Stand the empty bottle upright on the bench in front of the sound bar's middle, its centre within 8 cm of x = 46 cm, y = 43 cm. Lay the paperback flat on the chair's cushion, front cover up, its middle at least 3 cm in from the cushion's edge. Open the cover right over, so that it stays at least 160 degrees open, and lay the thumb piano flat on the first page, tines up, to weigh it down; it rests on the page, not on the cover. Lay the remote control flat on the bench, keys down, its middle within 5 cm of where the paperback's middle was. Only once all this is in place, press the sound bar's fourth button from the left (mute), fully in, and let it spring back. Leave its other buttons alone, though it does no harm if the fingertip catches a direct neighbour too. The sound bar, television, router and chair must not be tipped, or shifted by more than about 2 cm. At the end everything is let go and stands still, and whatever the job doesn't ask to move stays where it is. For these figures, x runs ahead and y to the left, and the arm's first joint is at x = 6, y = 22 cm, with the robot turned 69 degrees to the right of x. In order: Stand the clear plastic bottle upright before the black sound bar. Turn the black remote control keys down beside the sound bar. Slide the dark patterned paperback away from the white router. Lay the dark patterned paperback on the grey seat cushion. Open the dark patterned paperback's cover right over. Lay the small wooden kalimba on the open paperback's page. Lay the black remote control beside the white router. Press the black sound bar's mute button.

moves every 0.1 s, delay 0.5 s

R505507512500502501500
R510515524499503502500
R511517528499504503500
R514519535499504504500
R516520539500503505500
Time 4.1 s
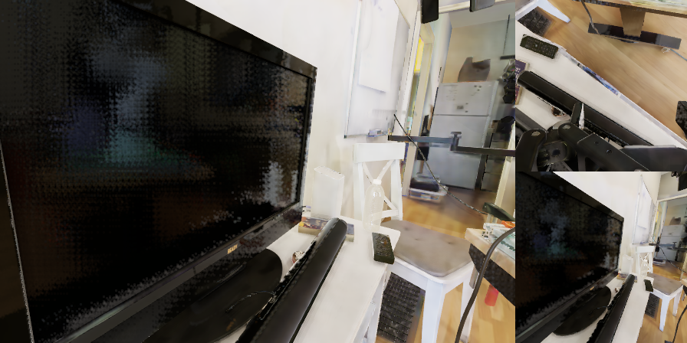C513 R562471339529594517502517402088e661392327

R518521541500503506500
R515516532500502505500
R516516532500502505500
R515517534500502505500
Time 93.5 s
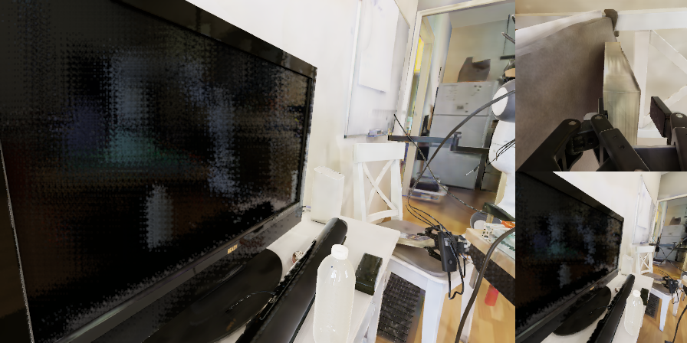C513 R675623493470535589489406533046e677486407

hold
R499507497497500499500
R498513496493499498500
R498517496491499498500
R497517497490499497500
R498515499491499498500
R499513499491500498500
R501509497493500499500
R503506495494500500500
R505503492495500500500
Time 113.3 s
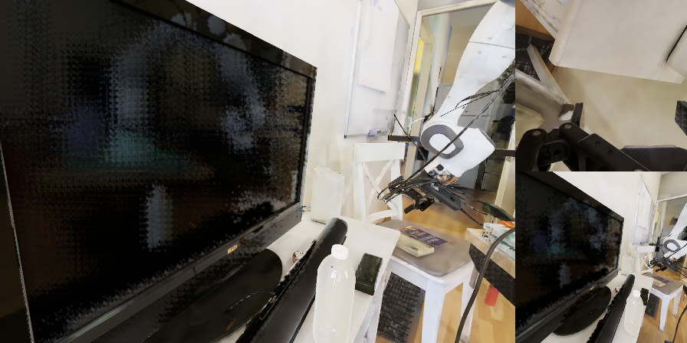C513 R624577469457581541412452503087e654426398

R463487465499483493500
R467488468499484494500
R466489467499484494500
R465490466499483493500
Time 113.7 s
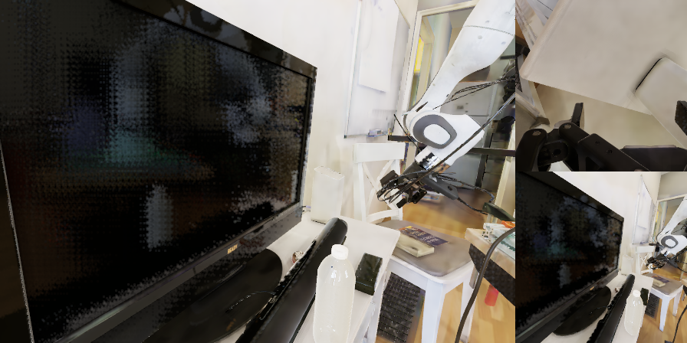C513 R613573462456585531410458487087e648421395

R469491468499485494500
R467491467498484494500
R466490466498483493500
R470491468498485494500
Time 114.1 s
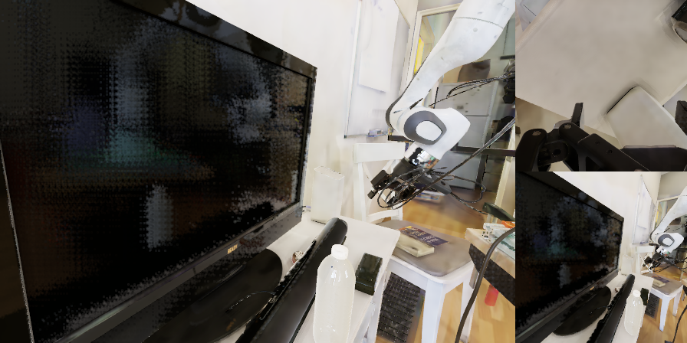C513 R603572455458587524411464473087e642419393

R468491466499484493500
R468491464499483493500
R471491465498485493500
R471491464498484493500
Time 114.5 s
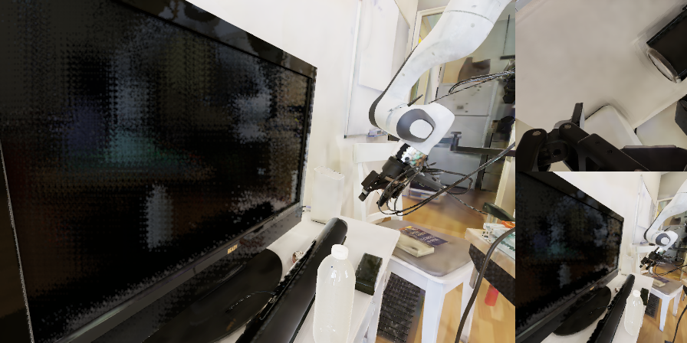C513 R592571448460590516415470457087e637418391

R472492464498484492500
R477492466498485493500
R475493465498485493500
R474494464497485492500
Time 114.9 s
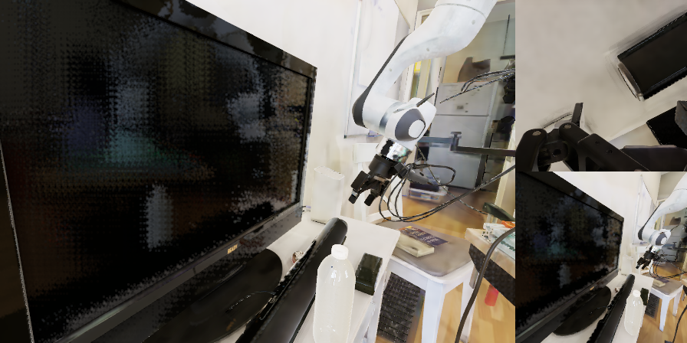C513 R580570441464593509422475442087e630417387

R474494463496485492500
R472496462496488492500
R471498463497490492500
R470500465497492491500
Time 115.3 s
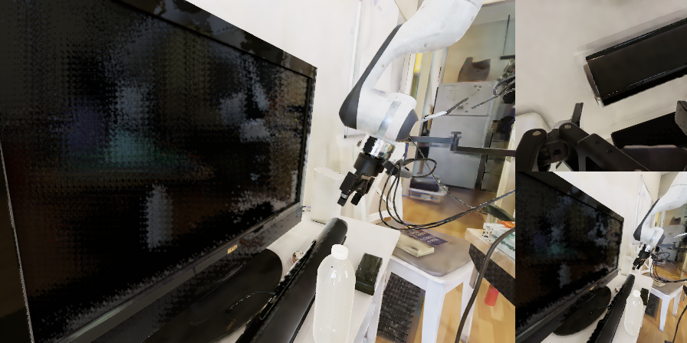C513 R569569434470595506432482429087e621415382

R479500472497495493500
R477502475497497492500
R478505478497498492500
R478508481497498491500
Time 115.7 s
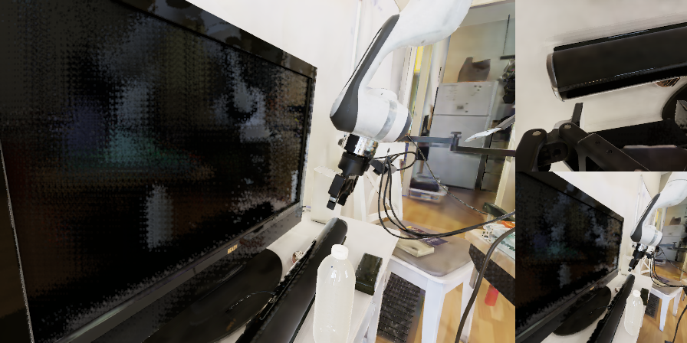C513 R558569426477597503442489419087e611415374

R480510482498499492500
R488511486498500493500
R493510489497500493500
R497509492497501493500
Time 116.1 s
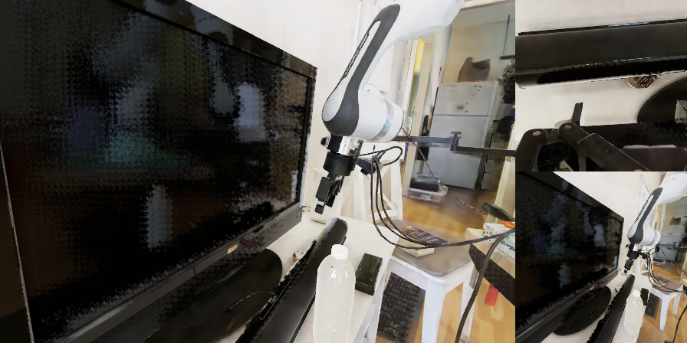C513 R547568419482598504447494415087e603415366

R499508493497501494500
R500507493497501494500
R501507492497501495500
R501506493496501495500
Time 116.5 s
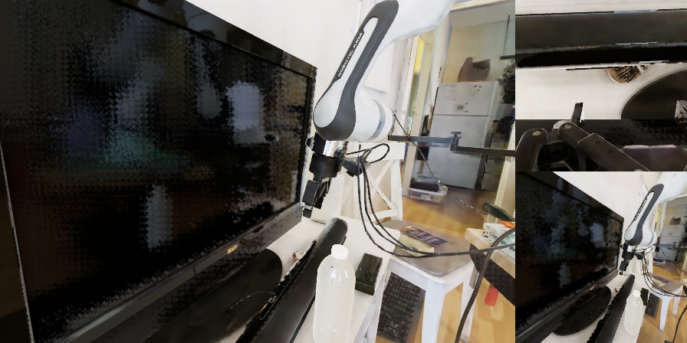C513 R539569414487599505450498414087e597417360

R501506493496501495500
R502506493497501494500
R505505494497502495500
R507505495497502495500
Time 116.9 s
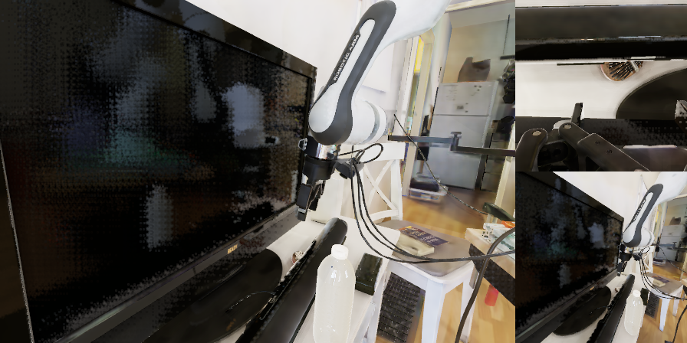C513 R536570413489599506451500413087e594419358

R509505496496502496500
R510504497496502496500
R511504497496502496500
R511503497496502496500
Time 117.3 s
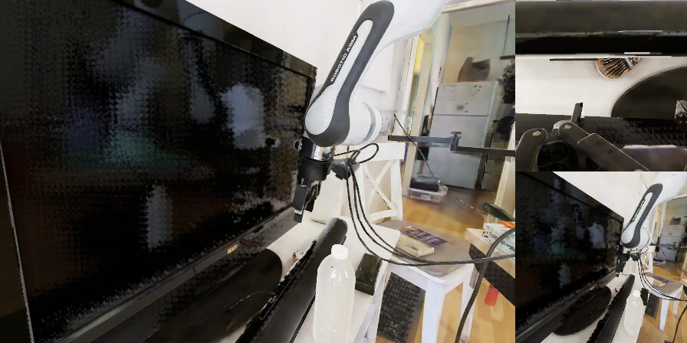C513 R533571411490599507451501413087e593420357

R509503497497502496500
R505502497498501498500
R502501497
R501501498
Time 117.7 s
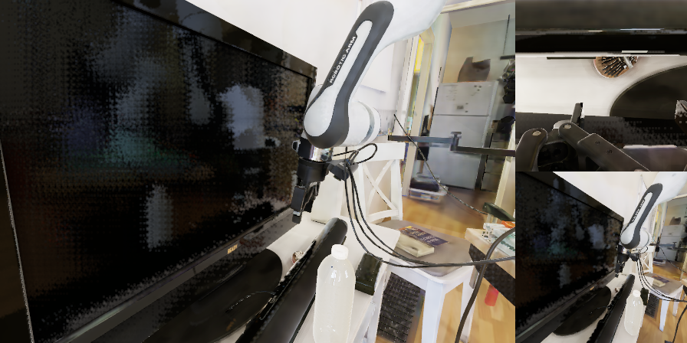C513 R534571411491599506451501413087e592420356

hold
hold
hold
hold
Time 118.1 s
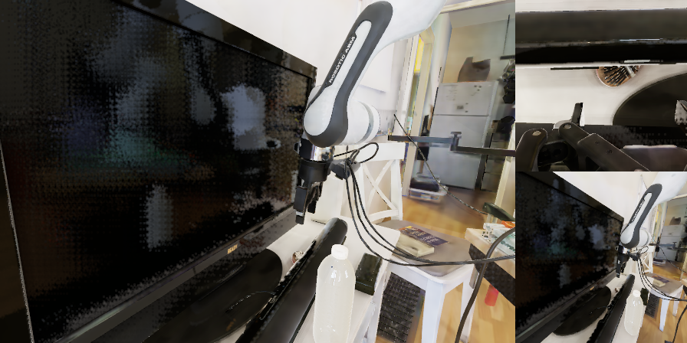C513 R536572411494600504450500413087e592420356

R498514502501498501500
R496529503501496503500
R494535505502494504500
R492544507502494505500
R491548509503495505500
R490540509502497504500
R489541509502498504500
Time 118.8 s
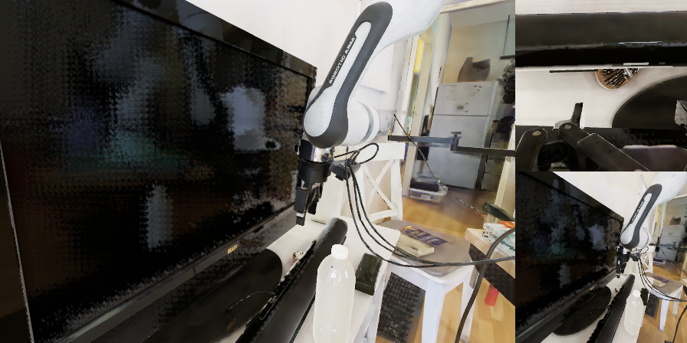C513 R536574410495600504451500413087e591422357

R487542508502498504500
R487537507502498504500
R489534507502499504500
R491527507502499504500
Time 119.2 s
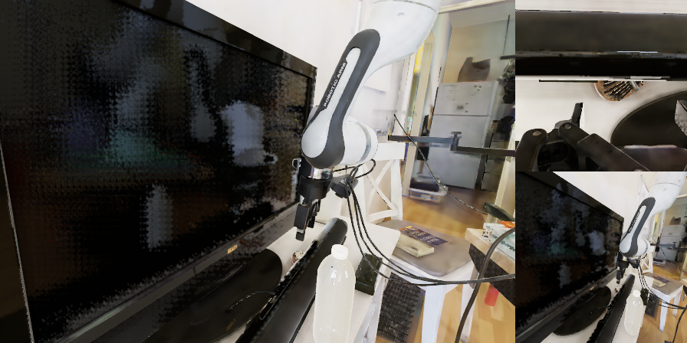C513 R536586411493600504454500411087e587430362

R491523506502499504500
R492515506502499504500
R493509505502499503500
R493504505502499503500
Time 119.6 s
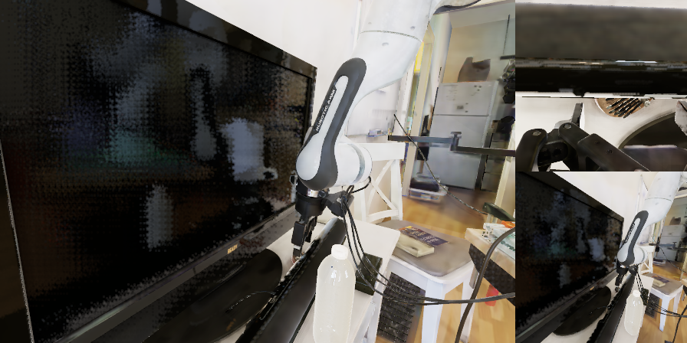C513 R535598411493600504455500411087e583440365

R494502504502499503500
R494501504502499503460
R495500503502499503460
R496500503502499503460
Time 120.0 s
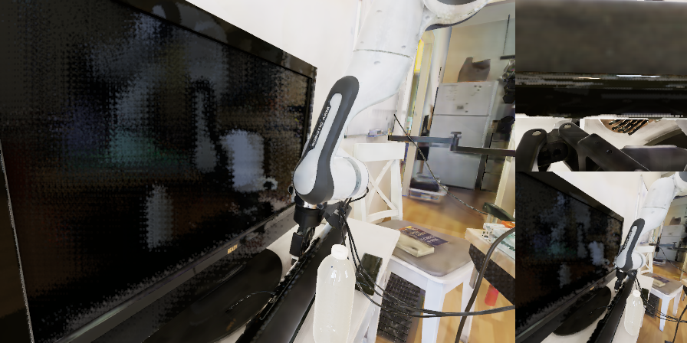C513 R534603412493600504455500411087e582445367

R496500503501499503460
R496500503501499503460
R497500502501499503460
R497500502501499502460
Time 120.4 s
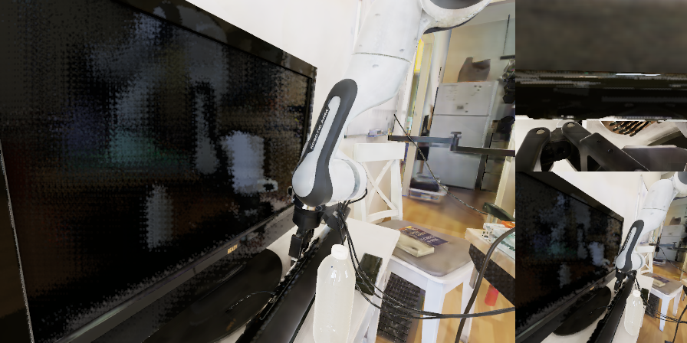C513 R534604412493600504455500411074e582445367

hold
hold
hold
hold
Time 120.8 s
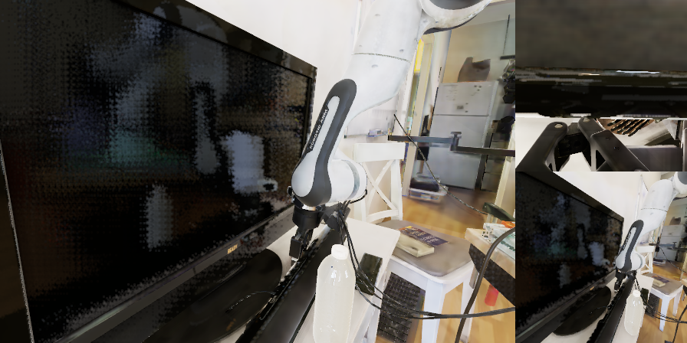C513 R533603412491599505455500411063e582446367

R498499503501501502490
R496498506502502504490
R495497509503503506490
R494497511503503506490
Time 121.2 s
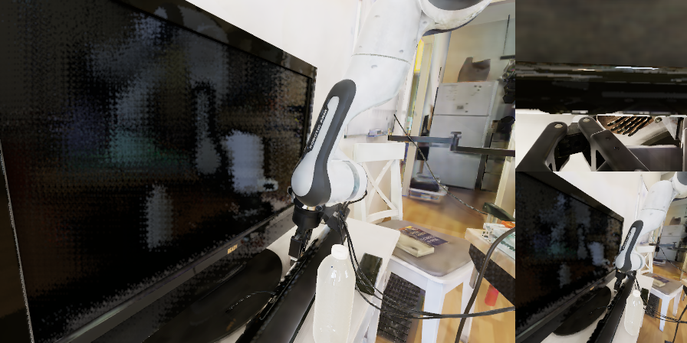C513 R533603413490599505456500410063e582446368

R496490509503503505490
R497483507502502504490
R497471504501501503490
R498459500
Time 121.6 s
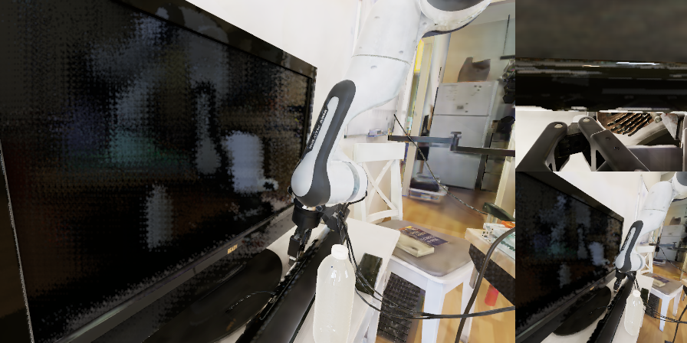C513 R531603414486599507454500411063e583446370

R502449498
R508443495
R524439492
R539437490497499497490
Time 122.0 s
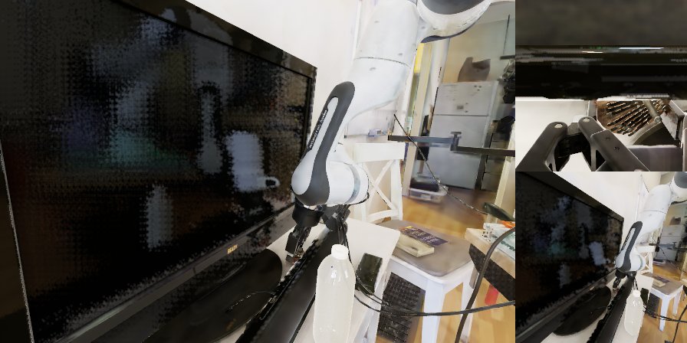C513 R529601418481598511452501412063e585445372

R546442489497499496490
R547447487496499497490
R537461486496499497490
R527474485496499497490
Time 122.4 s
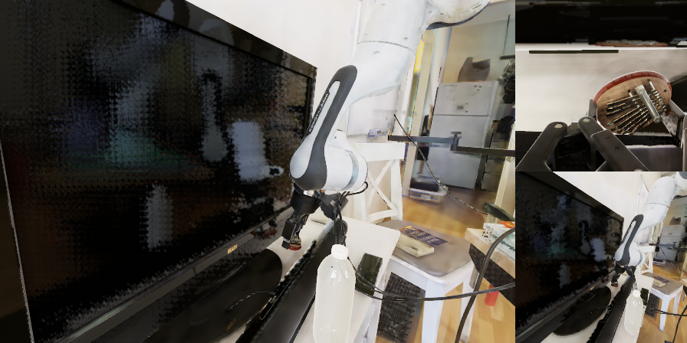C513 R527590420478597513451501413063e588438371

R518484485496499498490
R513490486496499498490
R511493488496500498490
R510493489496500498490
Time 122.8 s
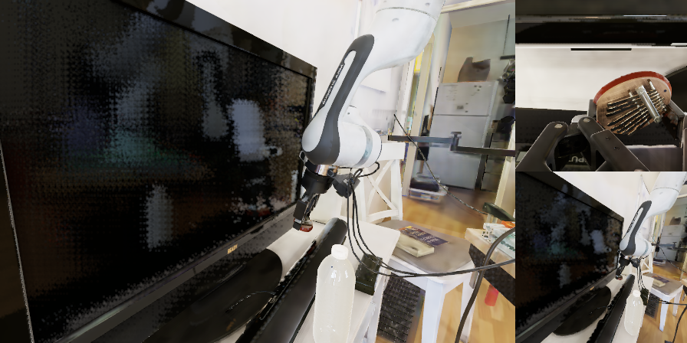C513 R536577421479597514451502413063e593427368

R508492491497500499490
R505492495
R503494497
R501498499
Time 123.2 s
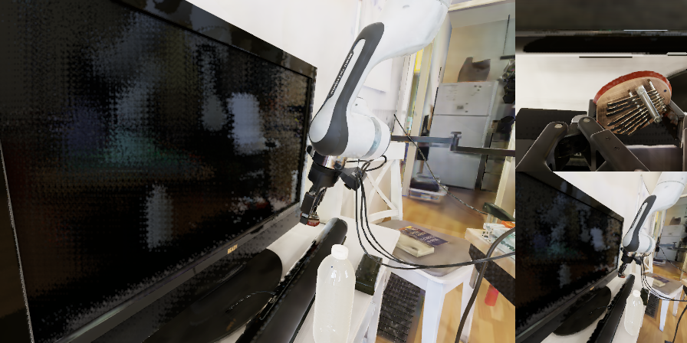C513 R539575420480597512452501412063e597422367

hold
R499503500
R499503501
R499503501
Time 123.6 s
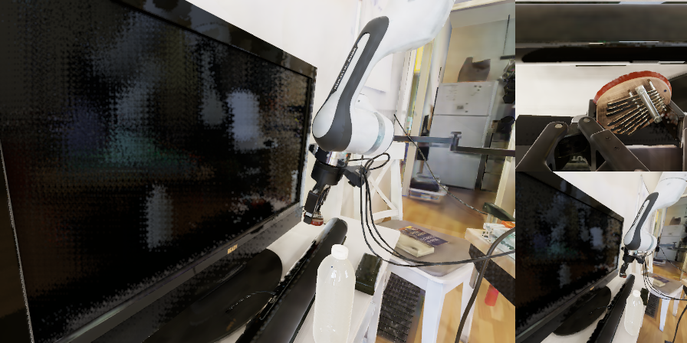C513 R541572418481598510452499412063e598420366

R499503502
R499503502
R499503502
R499503502
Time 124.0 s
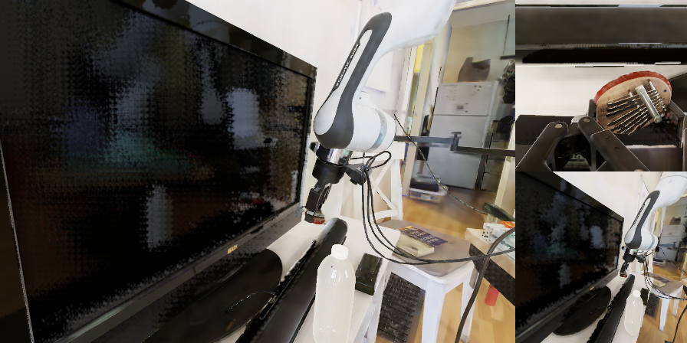C513 R541572418481598510452499412063e598419366

R498503502
R498502502
R498501502
R497500502
R497500503
R497500502
R498500502
hold
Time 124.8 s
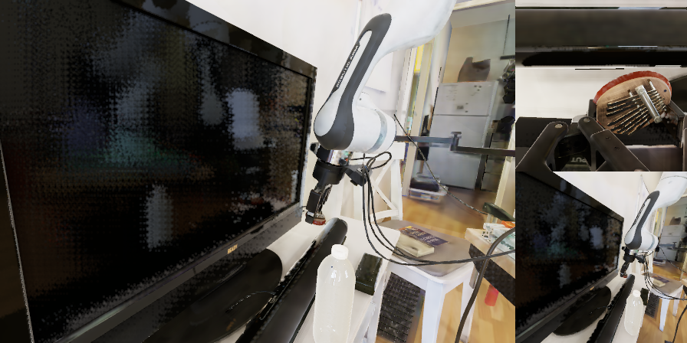C513 R542573417481598510452499412063e598420366

hold
hold
hold
R514499506503503497490
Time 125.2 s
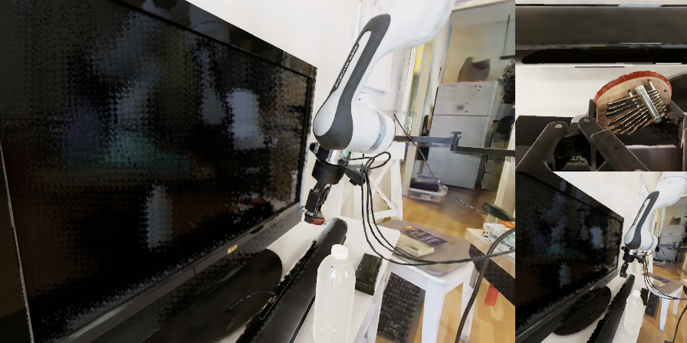C513 R541573418481598510452499412063e598420366

R528499513505506495490
R533499513505507494490
R540498513505508493490
R544497513506509492490
R548497514506509492490
R538498509505507494490
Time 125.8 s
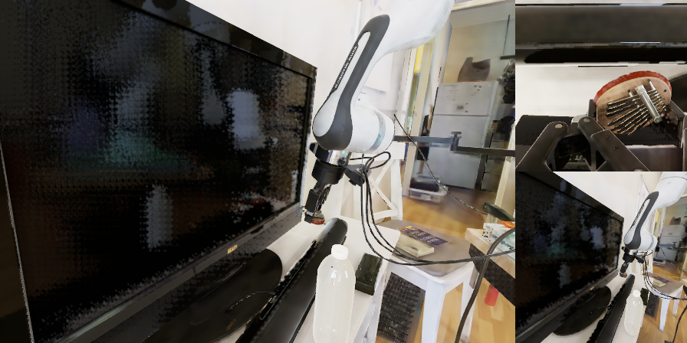C513 R543573420483598512450502413063e597420365

R539499509505508494490
R542499511506509493490
R548499514506510492490
R539500510505507493490
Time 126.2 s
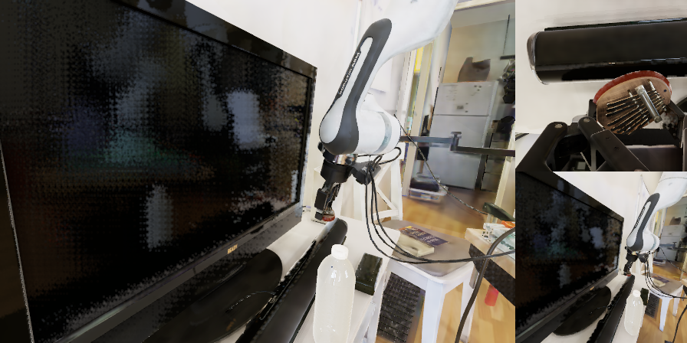C513 R554572427491598519443511419063e595420361

R540503511505508495490
R542505513505509495490
R547507516506510495490
R540506512504508496490
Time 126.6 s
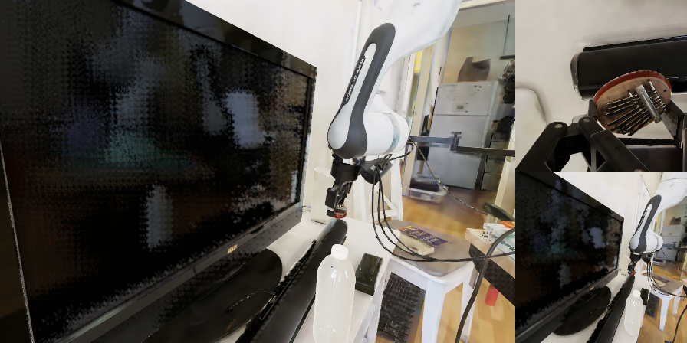C513 R565571432499597525437519424063e593421357

R539509514505508497490
R539511516505508498490
R544513520505509499490
R537513515503508500490
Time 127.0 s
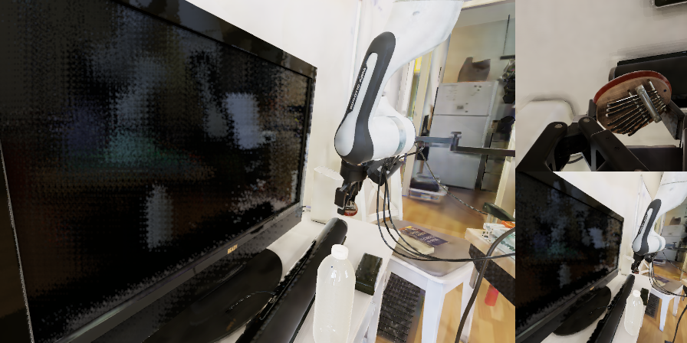C513 R576572439507595531432527432063e590423356

R535516516503508501490
R533517518503508502490
R533520522504508503490
R527518519503507503490
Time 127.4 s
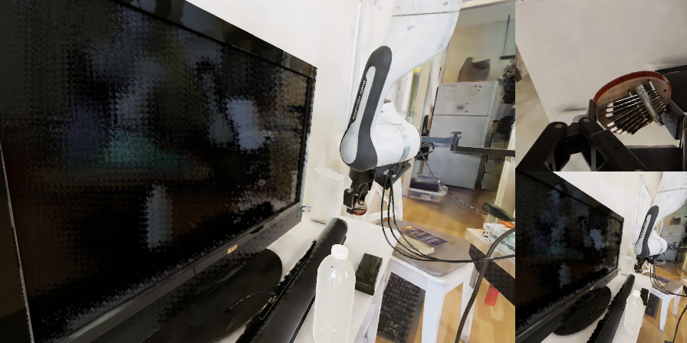C513 R587573446511593536427533439063e589426360

R528519521503507503490
R528519523504507503490
R530520525504507503490
R525517520503505503490
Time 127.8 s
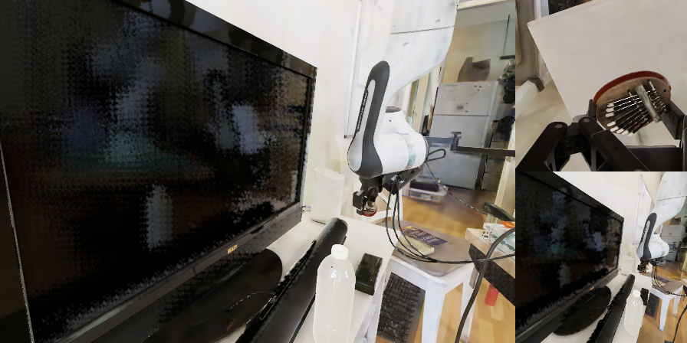C513 R596576451513591539423534446063e591429367

R526518522503505503490
R526518524504505503490
R529520527505506504490
R523517521504505503490
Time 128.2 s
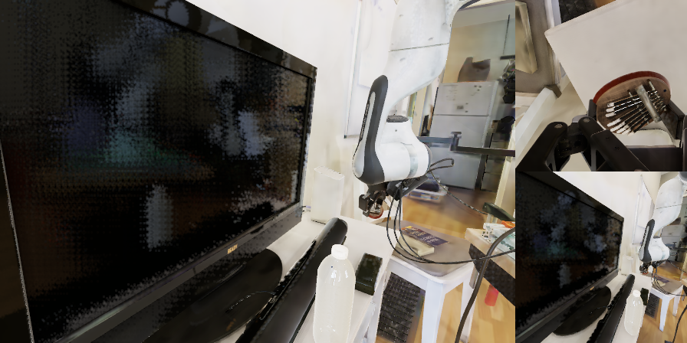C513 R606581459515589542417534456063e596434379

R524519522503506504490e523520528
R525520523502507504490
R527521525503507505490
R522518520502506504490
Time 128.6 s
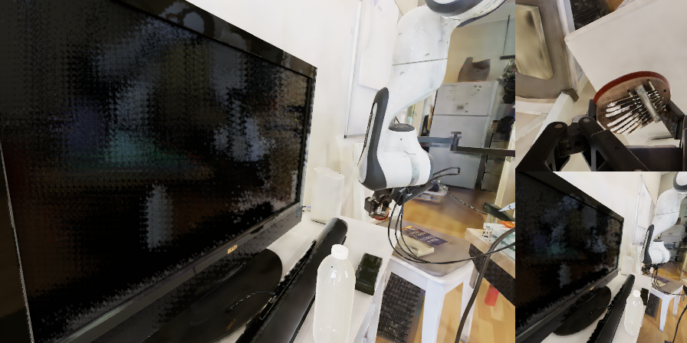C513 R614584465516588545414535463063e601439387

R524520520500506505490
R526521521499507506490
R529523523498508507490
R523521518497506506490
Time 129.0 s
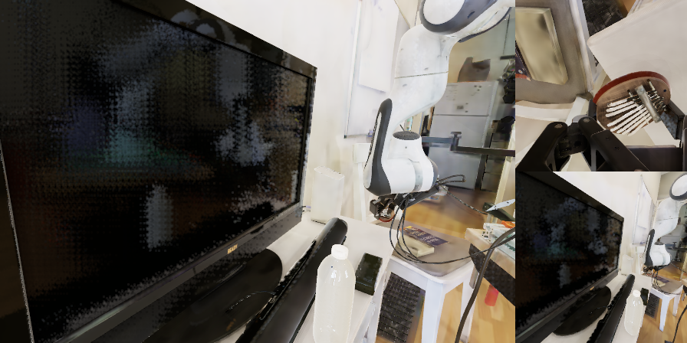C513 R623589472517587546411534470063e606444394

R525523517494506507490
R525525516492507508490
R528527517490508509490
R522522515492506508490
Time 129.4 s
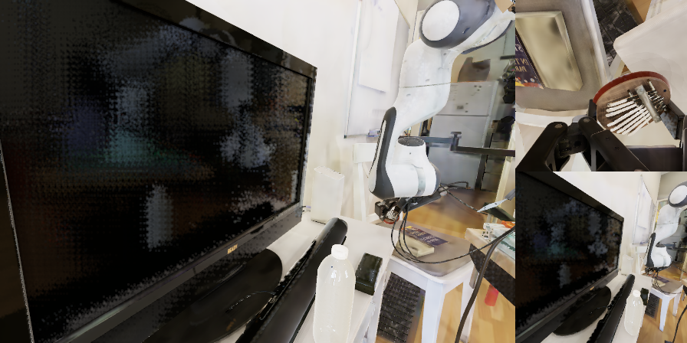C513 R633594480519587546408531478063e614449401

R524522516491506508490
R525524515490507508490
R528527517488507509490
R523523515491506508490
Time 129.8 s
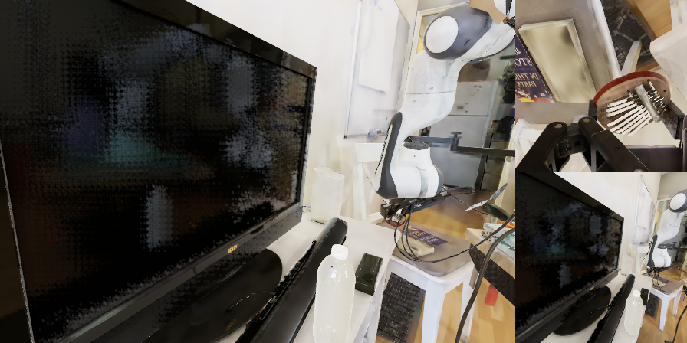C513 R642599484518590540405527483063e621453405

R527523516491506507490
R529525516490506507490
R532527517488507508490
R527522516490506507490
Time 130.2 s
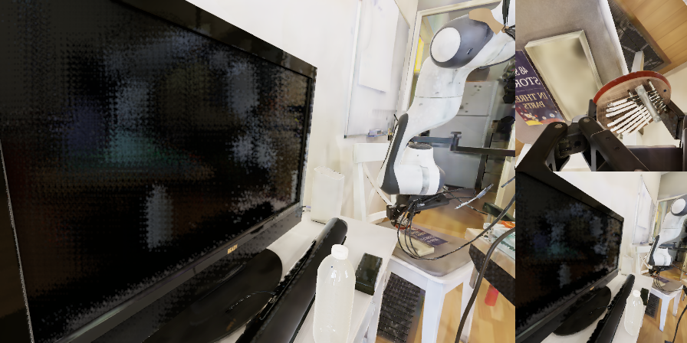C513 R650605488515594531403520488063e629456408

R530524517491506506490
R532526517490507506490
R535529519489507507490
R530525517491506505490
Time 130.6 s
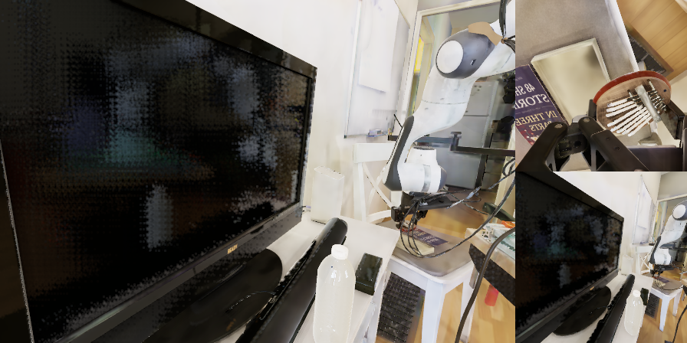C513 R659610492511597521401513493063e636461411

R525527517494504504490e522547499
R518529514496503502490
R512530513497502502490
R508528511498502502490
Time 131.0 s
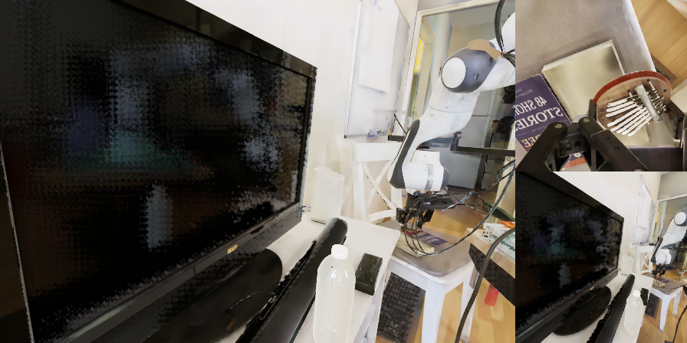C513 R668617497506599510400506500063e643471413

R509523510498502502490
R509519508
R509515506
R509512504
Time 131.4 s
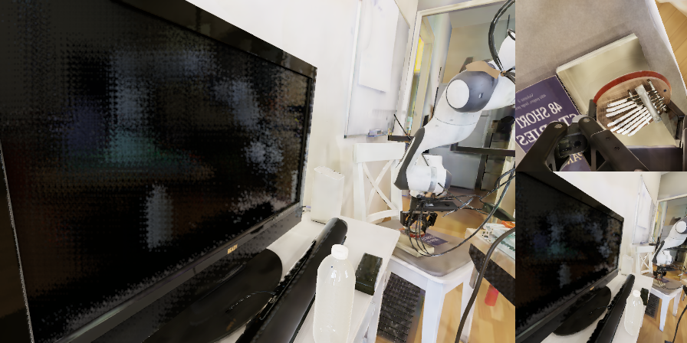C513 R673624501504600507400504501063e648481412

R509511502
R509509501
R509508500
R509506500
